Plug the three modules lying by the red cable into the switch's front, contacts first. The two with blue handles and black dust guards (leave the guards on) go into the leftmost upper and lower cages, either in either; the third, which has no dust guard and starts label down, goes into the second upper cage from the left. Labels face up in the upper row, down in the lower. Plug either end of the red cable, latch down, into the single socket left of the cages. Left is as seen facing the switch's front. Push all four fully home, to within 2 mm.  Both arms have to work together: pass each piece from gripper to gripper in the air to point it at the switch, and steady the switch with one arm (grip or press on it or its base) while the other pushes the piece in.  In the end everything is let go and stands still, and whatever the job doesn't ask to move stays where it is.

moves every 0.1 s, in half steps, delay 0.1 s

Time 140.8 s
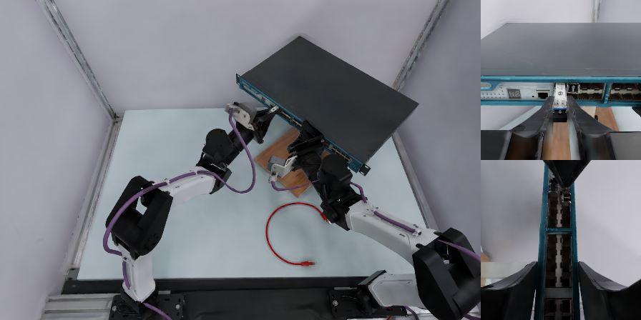C556 R541662385459496591504400498042 L522657398567470568572505431013

R499498511 L513496515
R499498511 L510498512
R499498511 L510496512
R499498511 L512496511
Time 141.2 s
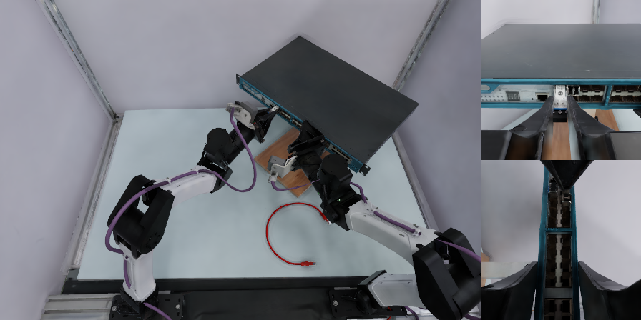C556 R541662385459496591504400498042 L523657398567470567572505430013

R499498511 L509498508
R499498511 L504496505
R499498511
R499498511
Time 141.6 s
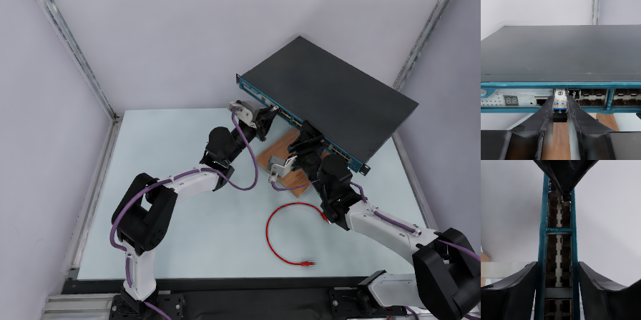C556 R541662385459496591504400498042 L524657400568469567571505430013

R499498511
R499498511
R499498511
R499498511 L499496498
R499498511 L499496498
R499498511
R499498511
R499498511
R499498511 L500498500500502500527
R499498511 L499496498500502500527
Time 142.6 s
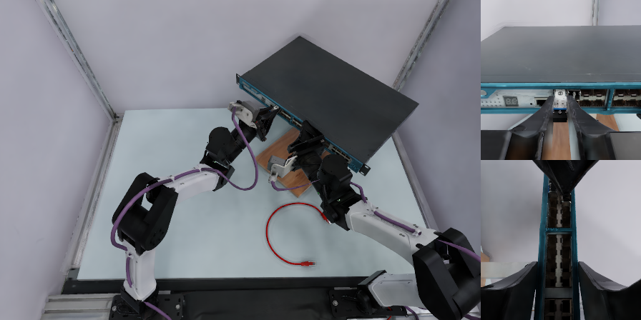C556 R541662385459496591504400498042 L524657400568468566571505430014

R499498511 L500498500500500500525
R499498511
R499498511
R499498511
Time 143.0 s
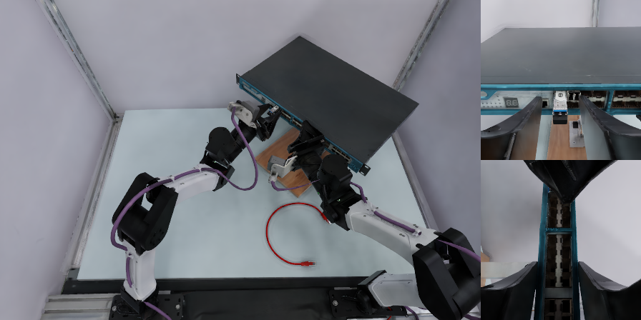C556 R541662385459496591504400498042 L524656400568468566571505430039

R499498511
R499498511 L487500488486500514500
R499498511 L472502474474500528500
R499498511 L459502461463500539500
R499498511 L448494447458500546500
R499498511 L458510462467500538500
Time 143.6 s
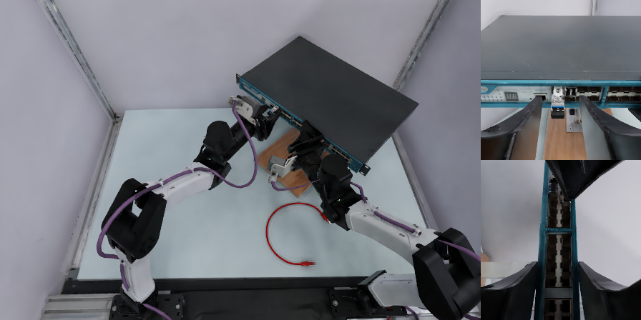C556 R541662385459496591504400498042 L521652395570482569570504429039

R499498511 L473536481475500532500
R499498511 L488556495481500524500
R499498511 L492558499484500519500
R499498511 L492538499490500513500
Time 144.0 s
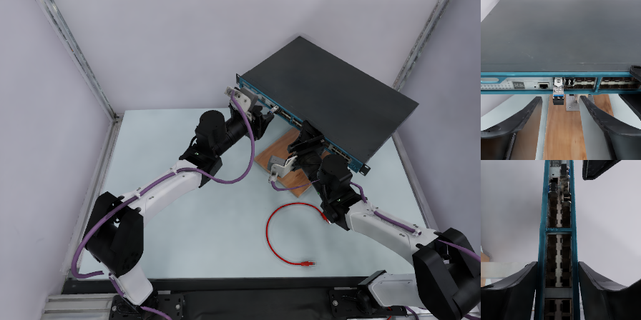C556 R541662385459496591504400498042 L518653393571495570570504429039

R499498511 L494528500495500510500
R499498511 L494520500498500507500
R499498511 L494512500
R499498511 L496508498
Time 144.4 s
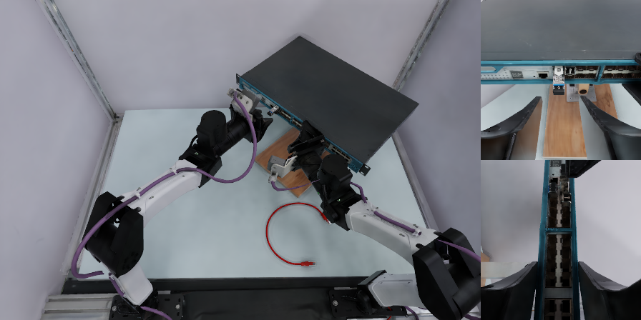C556 R541662385459496591504400498042 L518656393571499570570505429039

R499498511 L497508497
R499498511 L500506497
R499498511
R499498511 L502494499
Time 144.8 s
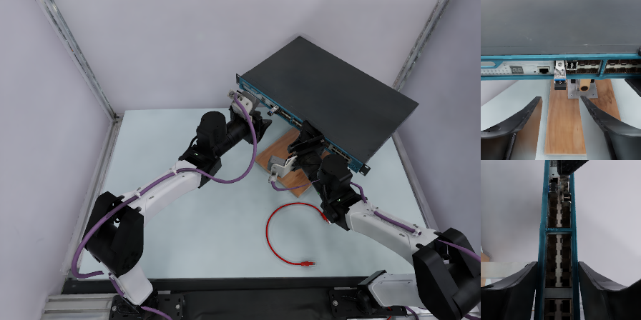C556 R541662385459496591504400498042 L517657393571500570570506429039

R499498511 L502494499
R499498511 L502494499
R499498511 L502494499
R499498511 L502494499
R499498511 L502494499
R499498511 L500494500
R499498511 L502494499502500499461
R499498511 L500494500502500499461
R499498511 L500494500502500499473
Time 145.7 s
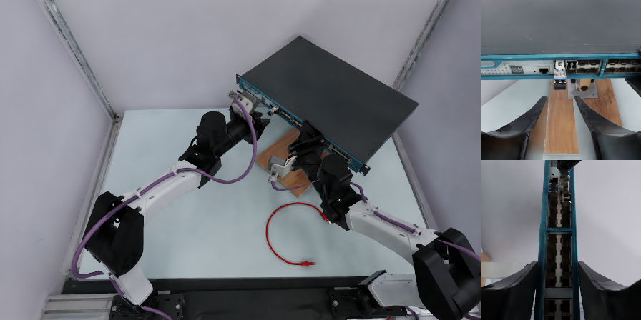C556 R541662385459496591504400498042 L517657393571500570570506429014

R499498511 L500494500
R499498511 L500494500
R499498511 L500496500
R499498511 L501496502
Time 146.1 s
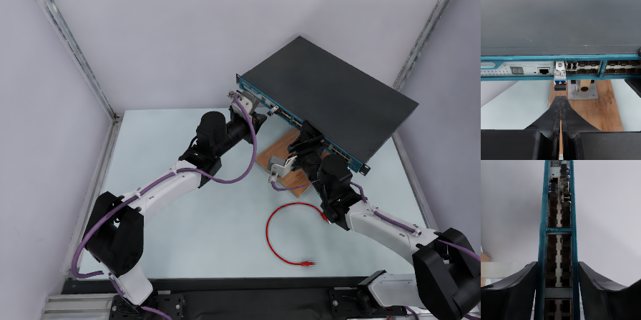C556 R541662385459496591504400498042 L517657393571500570570506429000

R499498511 L503498503
R499498511 L504498505498502501500
R499498511 L505498509
R499498511 L505498509
R499498511 L505498509
R499498511 L503498510
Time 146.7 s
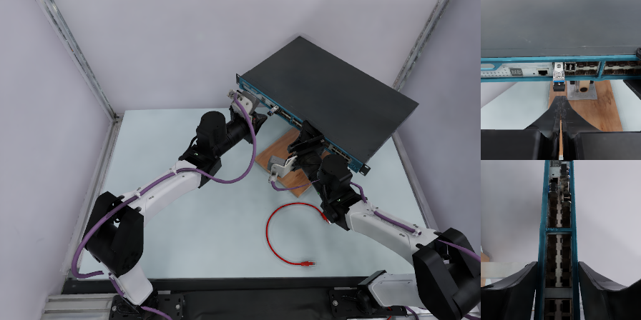C556 R541662385459496591504400498042 L517657393572499570570506429000

R499498511 L503500510
R499498511 L503500510
R499498511 L502502509
R499498511 L502504509
R499498511 L501516507
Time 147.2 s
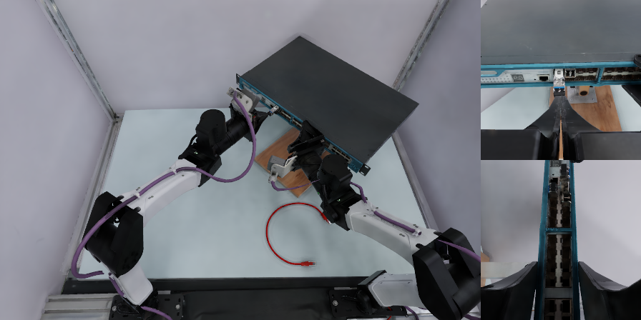C556 R541662385459496591504400498042 L518654393572497570570506428000

R499498511 L501520507495498504500
R499498511 L498518504
R499498511 L498508501
R499498511
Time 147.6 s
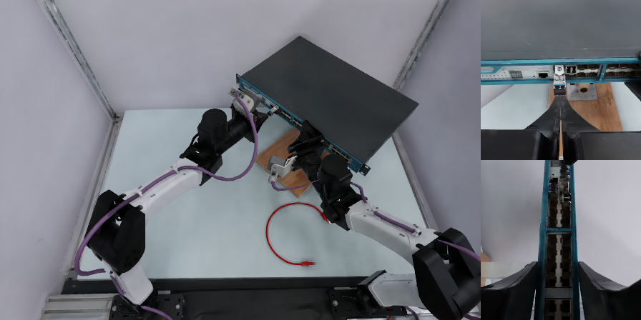C556 R541662385459496591504400498042 L518657394572501570569506428000

R499498511 L497496500
R499498511 L497496500
R499498511 L498498501
R499498511
R499498511
R499498511
R499498511
R499498511
R499498511 L501498502
R499498511 L503498503
R499498511 L503498503
R499498511 L503496503
R499498511 L503498503
R499498511 L503498503
R499498511 L503498503
R499498511 L503496503
R499498511 L503498503
R499498511
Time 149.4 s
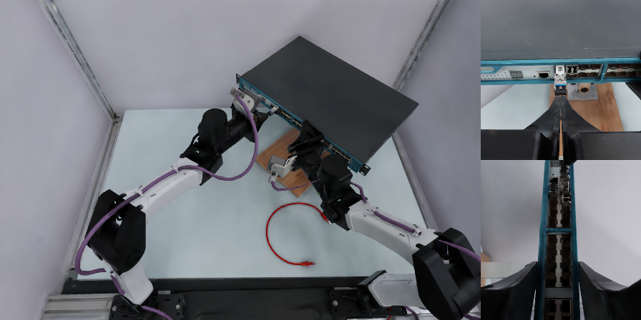C556 R541662385459496591504400498042 L518657394572500570570506429000

R499498511
R499498511
R499498511
R499498511
R499498511
R499498511 L503498500
R499498511 L504498502
R499498511 L507498505
R499498511 L508498506
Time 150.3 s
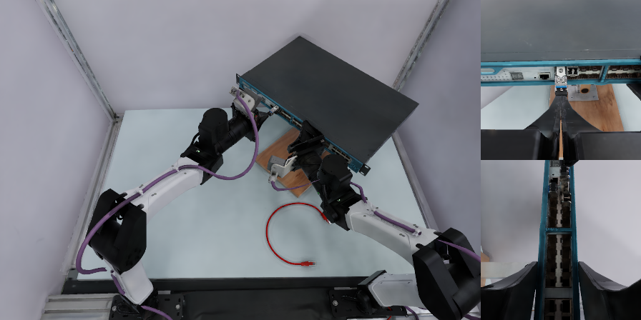C556 R541662385459496591504400498042 L518657395571500570570506429000

R499498511 L509500508
R499498511 L511500509
R499498511 L513502510
R499498511 L516502513
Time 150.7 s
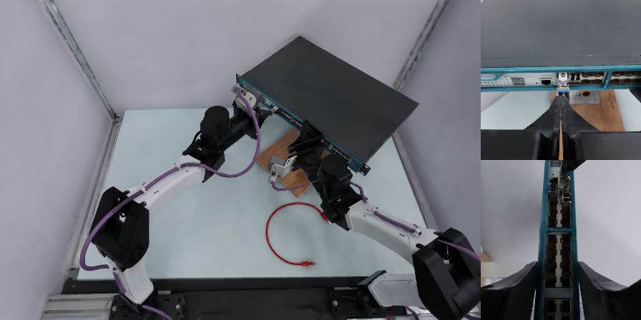C556 R541662385459496591504400498042 L520656397571499570570506429000

R499498511 L514504507
R499498511 L514504504
R499498511 L515506503
R499498511 L517506501
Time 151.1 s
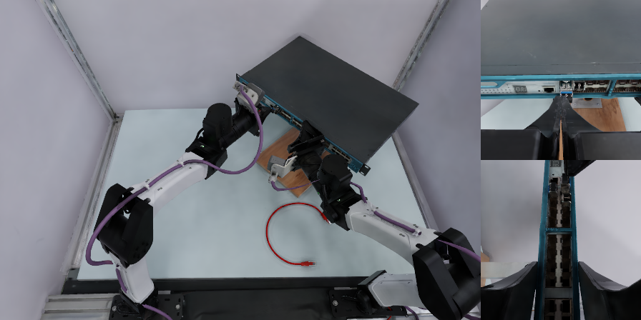C556 R541662385459496591504400498042 L521655399571498571571506429000

R499498511 L520508502
R499498511 L520514502494502502500
R499498511 L520514502494502502500
R499498511 L514516498493502504500
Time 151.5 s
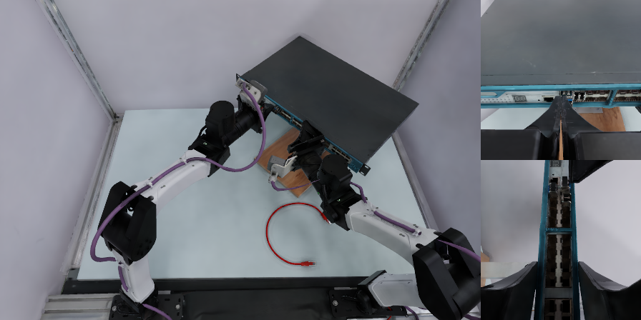C556 R541662385459496591504400498042 L523654401571497571571507429000

R499498511 L510518494493502504500
R499498511 L508518494493502504500
R499498511 L506518492493502504500
R499498511 L506518492493502504500
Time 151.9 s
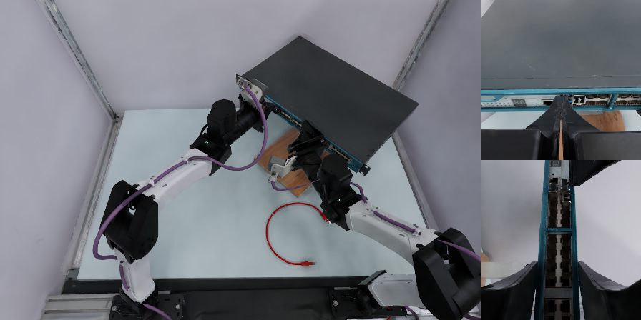C556 R541662385459496591504400498042 L523654401571497571571507429000

R499498511 L506518492493502504500
R499498511 L506516492494502502500
R499498511 L505516493494502502500
R499498511 L505516493495502504500
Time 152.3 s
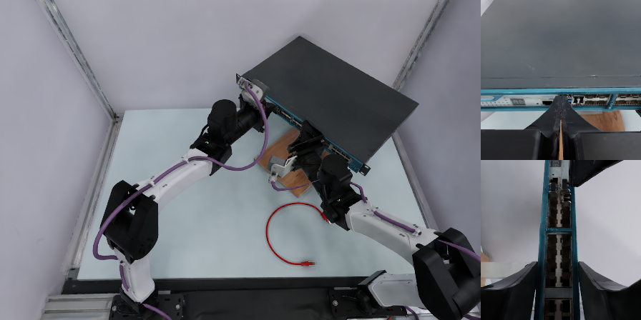C556 R541662385459496591504400498042 L523654401570497571571506430000

R499498511 L503516495495502504500
R499498511 L503516495495502504500
R499498511 L503514495495502504500
R499498511 L503514495495502504500
R499498511 L503514495495502504500
R499498511 L502514496
R499498511 L502514496
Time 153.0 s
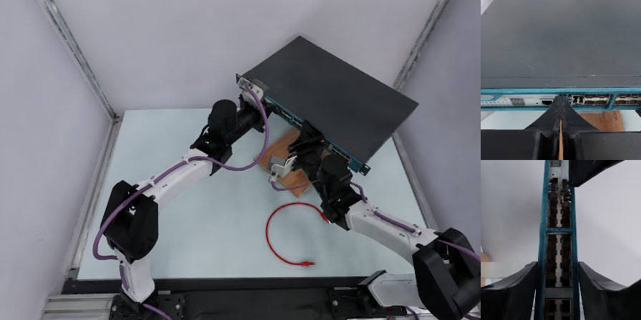C556 R541662385459496591504400498042 L523654401570498571571506430000

R499498511 L502514496
R499498511 L502514496
R499498511 L503512497
R499498511 L503510497
R499498511 L503510497
R499498511 L500510500
R499498511 L498510501
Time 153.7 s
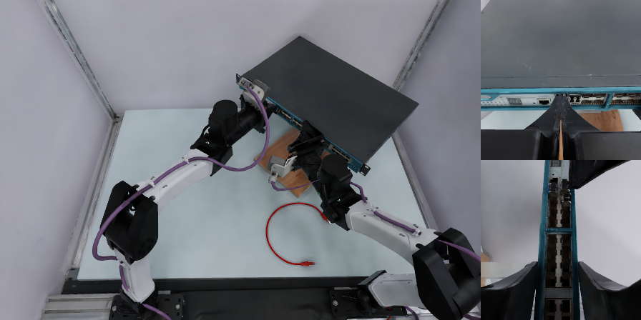C556 R541662385459496591504400498042 L524654400571498570570506429000

R499498511 L498510501
R499498511 L498510501
R499498511 L498508501
R499498511 L498510501
R499498511 L498508501
R499498511 L498508501
R499498511 L498508501
R499498511 L497500500
R499498511 L496490498
R499498511 L495480497
R499498511 L493472495500500500500
R499498511 L479472481
R499498511 L464472470
R499498511 L451458463510496494500
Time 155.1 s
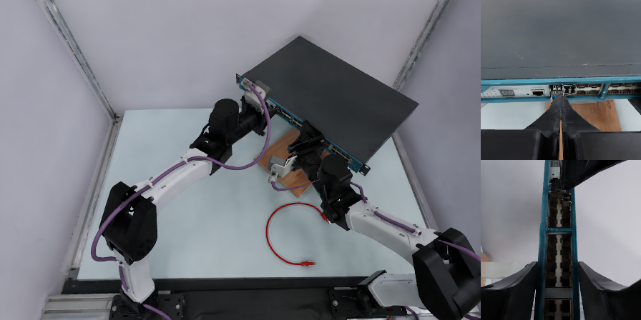C556 R541662385459496591504400498042 L524658398573506569568505427000

R499498511 L447444466515494490500
R499498511 L455400478527492482500
R499498511 L466374494535492476500
R499498511 L475370511538492473500
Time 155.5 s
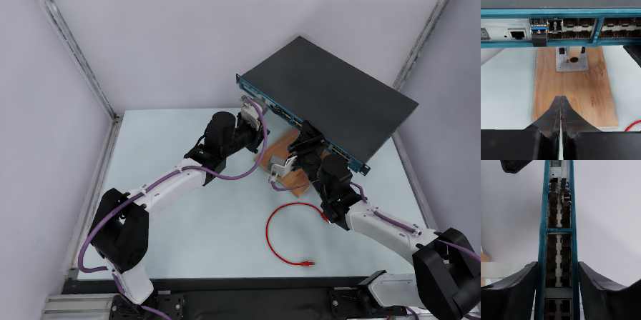C556 R541662385459496591504400498042 L519669390573519566567501426000

R499498511 L481382518538492473500
R499498511 L483388523537492476500
R499498511 L485386526539492475500
R499498511 L485384529541492474500
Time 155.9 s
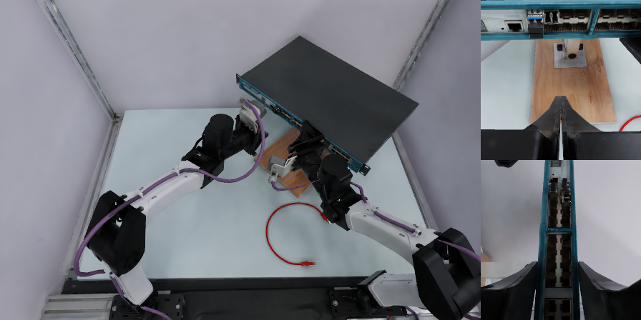C556 R541662385459496591504400498042 L519670388573520565566501425000

R499498511 L486388530539490472500
R499498511 L487394532538490473500
R499498511 L487388532538490473500
R499498511 L489384530539490475500
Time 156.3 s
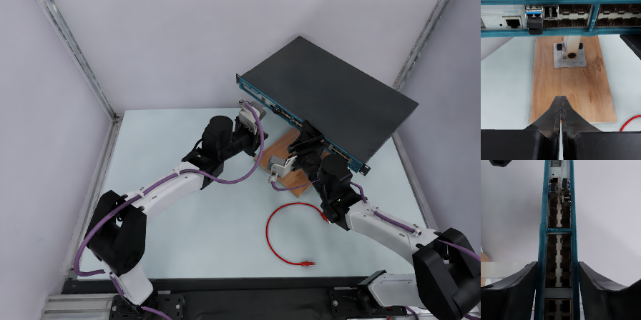C556 R541662385459496591504400498042 L519671388574519565566501425000

R499498511 L489386530536490475500
R499498511 L487388532536490475500
R499498511 L489388530536490475500
R499498511 L489388530536490475500
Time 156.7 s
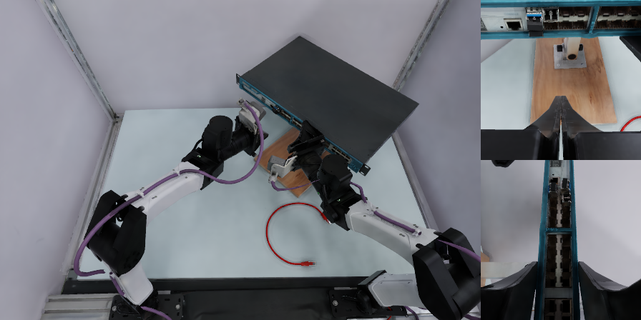C556 R541662385459496591504400498042 L519671388574519565566501425000

R499498511 L491390529535490476500
R499498511 L492398525533492477500
R499498511 L497406518530494480500
R499498511 L499414511527496482500
